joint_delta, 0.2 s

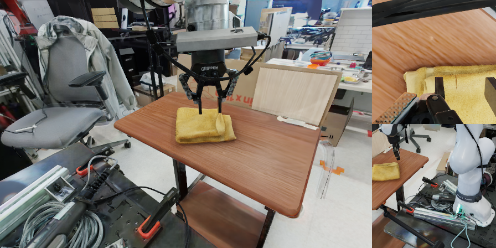R joints -11 15 3 -126 -11 137 -39, 532 -85 114, -8 -9 -99, -65 76 -2, 44. Camera 196 -318 332, 61 58 -54, 65 -75 -7

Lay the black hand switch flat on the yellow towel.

R515432497422481480564505
